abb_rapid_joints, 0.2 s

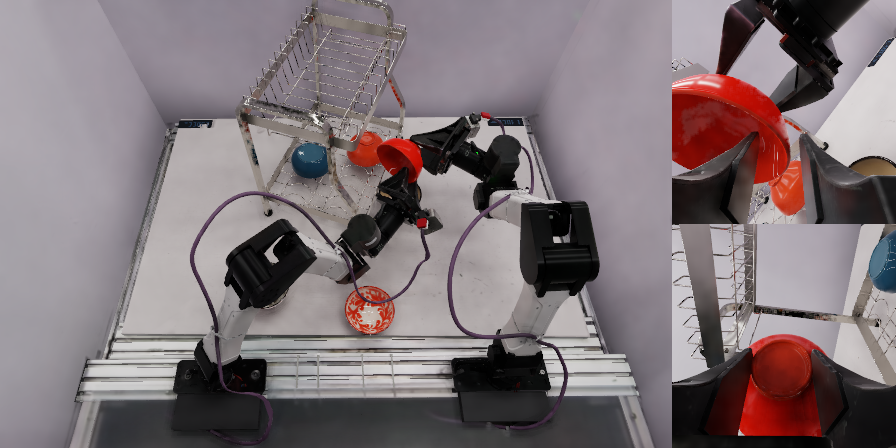R joints 2 106 59 55 -52 90, 449 -134 262, 58 81 7, 13 -1 -99, 49. L joints -55 123 64 76 -12 58, 384 -121 222, 71 -64 28, -23 -60 -77, 35. Camera -177 25 969, 51 2 -86, 0 -100 -3
T_ROB_R: MoveAbsJ [1.6,106.2,58.6,55.4,-51.8,90.3], vmax, fine, tool0;
T_ROB_R: g_MoveTo 48.6;
T_ROB_L: MoveAbsJ [-54.6,123.3,63.7,76.4,-11.9,57.6], vmax, fine, tool0;
T_ROB_L: g_MoveTo 35.0;

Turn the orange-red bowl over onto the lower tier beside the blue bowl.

T_ROB_R: MoveAbsJ [0.4,107.1,62.2,53.0,-52.8,87.1], vmax, fine, tool0;
T_ROB_R: g_MoveTo 32.8;
T_ROB_L: MoveAbsJ [-55.2,119.2,56.1,78.0,-13.8,53.2], vmax, fine, tool0;
T_ROB_L: g_MoveTo 36.0;
